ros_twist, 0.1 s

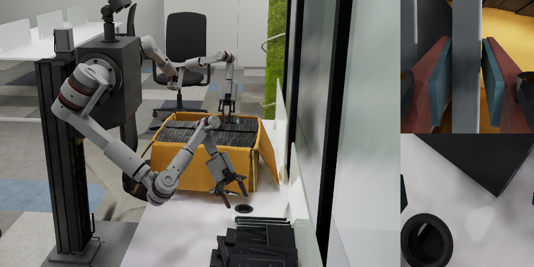R 496 -161 83, 46 -14 -88, -74 -61 -29, 76. L 416 458 186, -4 -31 -95, -100 -4 6, 19. Camera 519 -1712 919, -10 93 -34, 99 10 0

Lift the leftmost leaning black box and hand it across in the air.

right_twist: {linear: {x: 0.011, y: -0.122, z: 0.000}, angular: {x: -0.40, y: -0.15, z: -0.31}}
right_gripper: {position: 0.078}
left_twist: {linear: {x: 0.000, y: 0.000, z: 0.000}, angular: {x: 0.00, y: 0.00, z: 0.00}}
left_gripper: {position: 0.019}
